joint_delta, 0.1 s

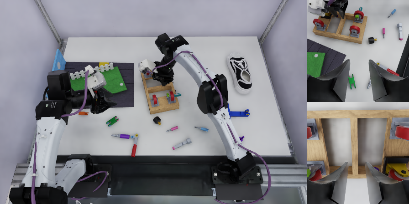R joints 31 148 146 -80 -24 -69, 418 -6 73, -10 42 -90, 98 22 -1, 32. L joints 1 53 52 -40 60 36, 222 182 249, 41 -85 -34, -90 -44 0, 35. Camera -181 12 955, 48 2 -88, 1 -100 -2

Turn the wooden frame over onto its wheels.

R499491479511497499501 L500500500500500500499
